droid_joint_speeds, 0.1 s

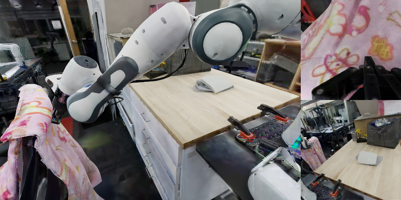R joints 55 75 -1 -52 -1 171 -27, 535 761 278, 40 55 -73, -91 24 -33, 0. Camera -109 564 629, 81 -33 -48, -41 -91 -7

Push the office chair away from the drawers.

[0.00, 0.00, 0.00, 0.00, 0.00, 0.00, 0.00, 1.00]
